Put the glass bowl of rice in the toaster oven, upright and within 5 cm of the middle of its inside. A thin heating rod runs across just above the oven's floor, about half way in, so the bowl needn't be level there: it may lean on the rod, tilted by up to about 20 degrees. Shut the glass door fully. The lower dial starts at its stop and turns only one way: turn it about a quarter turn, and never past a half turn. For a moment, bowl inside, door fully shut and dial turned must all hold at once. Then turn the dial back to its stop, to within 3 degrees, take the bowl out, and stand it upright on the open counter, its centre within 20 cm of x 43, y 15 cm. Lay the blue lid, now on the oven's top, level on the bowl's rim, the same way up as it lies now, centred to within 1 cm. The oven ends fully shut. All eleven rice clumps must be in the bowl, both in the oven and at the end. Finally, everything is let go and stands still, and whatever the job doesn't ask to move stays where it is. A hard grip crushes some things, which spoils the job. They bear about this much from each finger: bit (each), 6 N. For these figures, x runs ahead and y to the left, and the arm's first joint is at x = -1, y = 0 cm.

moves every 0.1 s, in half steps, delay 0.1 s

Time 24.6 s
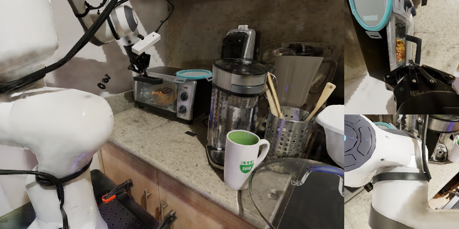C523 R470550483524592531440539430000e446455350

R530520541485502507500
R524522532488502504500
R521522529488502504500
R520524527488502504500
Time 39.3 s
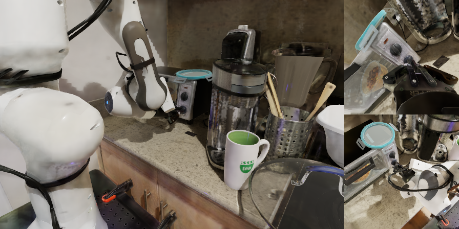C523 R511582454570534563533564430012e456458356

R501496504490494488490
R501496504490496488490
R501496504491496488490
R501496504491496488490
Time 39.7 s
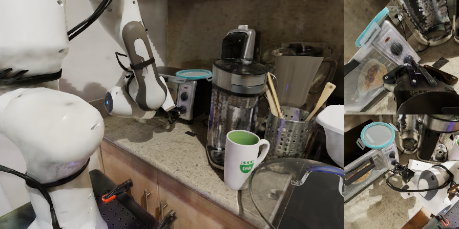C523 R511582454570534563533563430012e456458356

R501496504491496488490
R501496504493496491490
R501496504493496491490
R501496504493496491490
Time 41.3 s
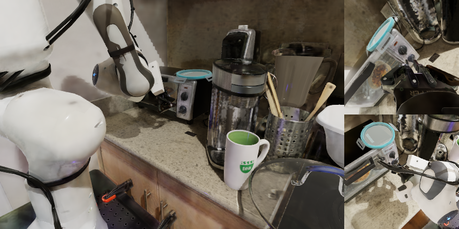C523 R502570451570549553516561423024e446453341

R418434485494520547500
R421438490493518549500
R420440505493518549500
R421442518493518549500
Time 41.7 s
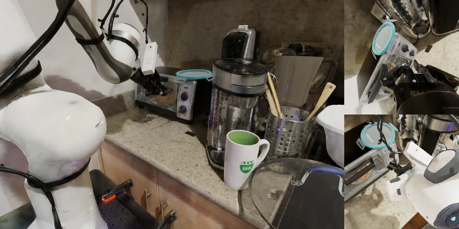C523 R493558450562566542491560420024e439452329

R423444536493518549490
R427446548491520548490
R427450559489520547487
R428454569488522549495
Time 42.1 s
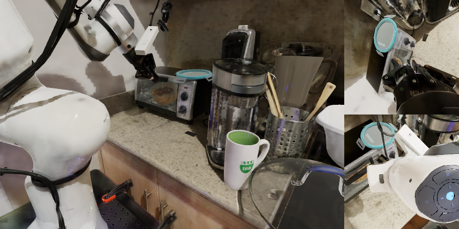C523 R482544457547581535465553423013e439452325

R431462579487520548489
R432470586487520548494
R450492597487516542493
R464514600488512534500
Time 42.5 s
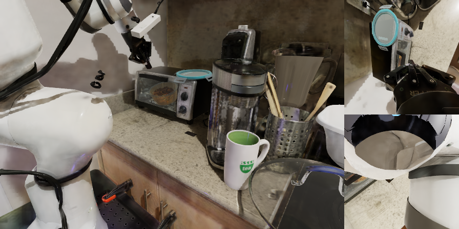C523 R476535466534590529448543426002e442452331

R474528588489508526500
R482540579489506519500
R483542564491502514500
R483538553491500512500
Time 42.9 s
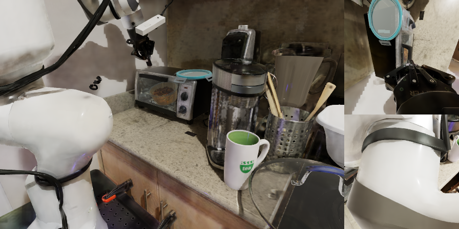C523 R476536479525593525440536429000e446454345

R482532543492500510500
R481528534492500510500
R480524527493500508500
R479524522495500509500
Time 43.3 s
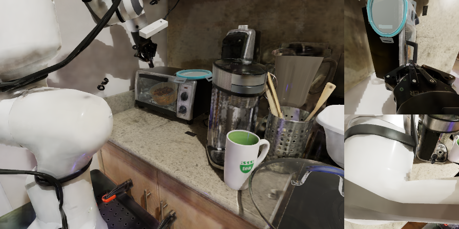C523 R477539485524594524439534429000e448456352

R478524520495500509500
R477524517495500509500
R479524518493498508500
R476522513493498508500
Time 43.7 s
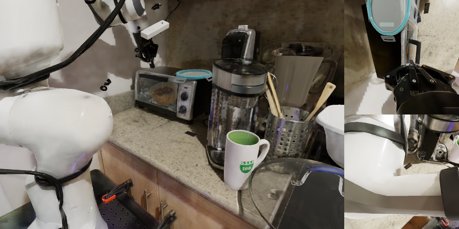C523 R478540488523594524438534429000e448457355

R476520508493498508500
R475518504493498506500
R474518501495498507500
R473518499495498507500
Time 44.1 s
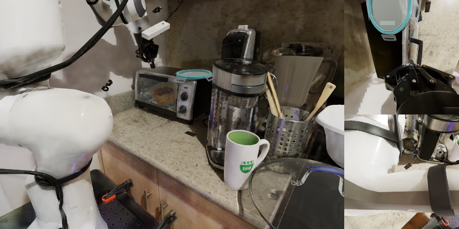C523 R478540489523594524438533429000e449457357

R473518499493498506500
R477516498494498504500
R483510500
R491504501
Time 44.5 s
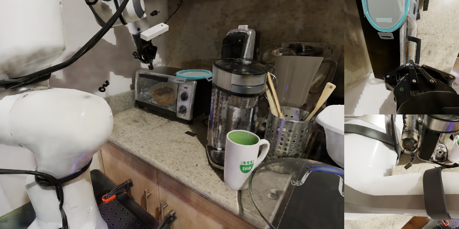C523 R475542489521595522438530428000e449457357

hold
hold
hold
hold
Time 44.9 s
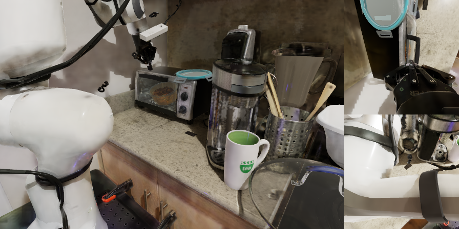C523 R475542489520596522438529428000e449458358

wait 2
R499526497
R497554497
R498564499
R501564503
R503544503
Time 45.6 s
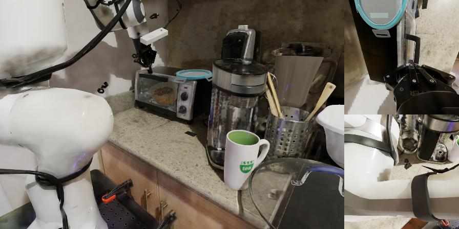C523 R474549489519596520438528427000e449458360

R504528499
R495516490506502496500
R490510481508502495500
R476508466514502490500
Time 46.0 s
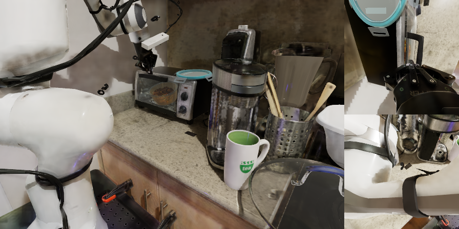C523 R475551490519596521438528427000e449459361

R465506449518502485500
R448510426522502480500
R434516408525502479500
R427528397527502478500
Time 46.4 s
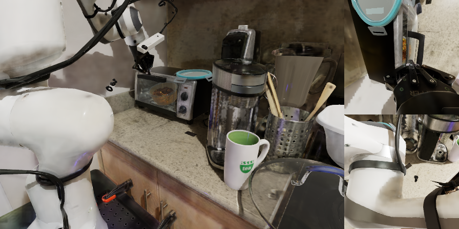C523 R471552487527592529441540430000e447457355

R425536392529502479500
R441532412522502487500
R444538415524500487500
R447542419524500486500
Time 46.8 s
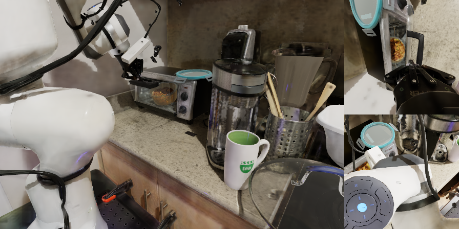C523 R463556478536585538445552435000e444454346

R458536434521500489500
R453548430521500489500
R453554430524498487500
R462544441520498492500
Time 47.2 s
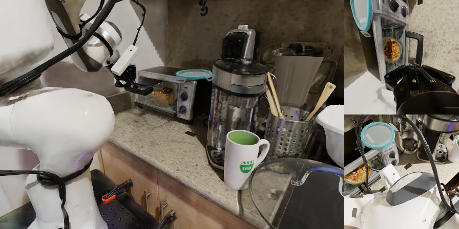C523 R458561471544578545450563441000e443453342

R461556439520498492500
R461562439523498489500
R470552449519498490500
R468566448519500490500
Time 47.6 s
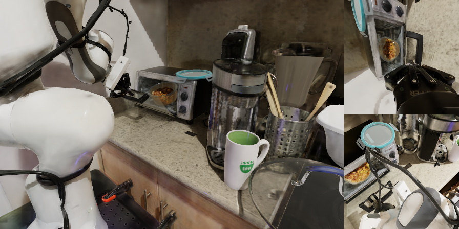C523 R453568466549569553455572447000e441453342

R469576450522500487500
R475566459516498491500
R471574462516498491500
R476572468516496491500
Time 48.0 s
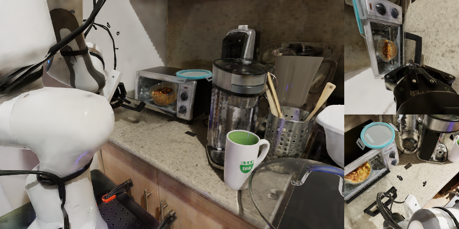C523 R451576462555560559461580455000e440454346

R477570470516496491500
R478558473510496495500
R481554476510496497500
R483546481509496499500
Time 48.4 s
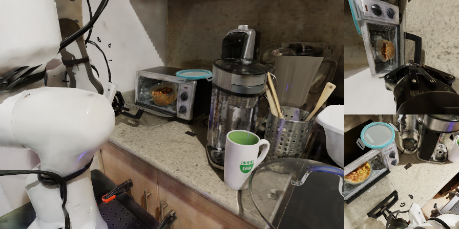C523 R449584460559551563467586461000e440456353

R483542481509496499500
R483542481506496500500
R483538481506494500500
R483536481506494500500
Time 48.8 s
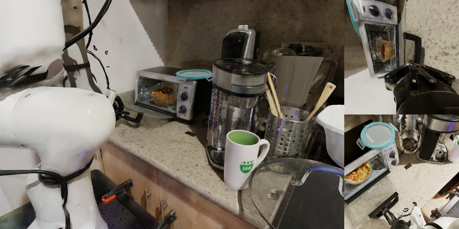C523 R449588459560547564469588464000e440458359

R483536483506494500500
R483536481506494502500
R483530483504494501500
R483524483503494503500
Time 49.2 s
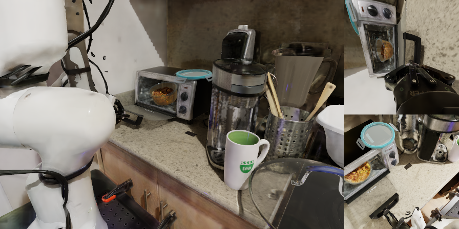C523 R449591459561544565471590466000e440459362

R484518486502494505500
R483514487502494505500
R483512487501494504500
R484512486501494504500
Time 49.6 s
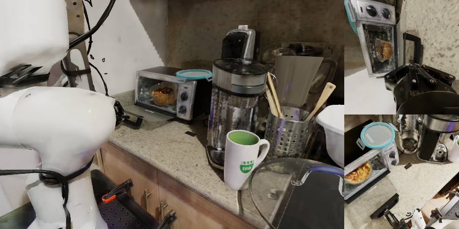C523 R449591459561544566471590467000e439460363

R488512485501496504500
R495510485
R500506489
R502502494
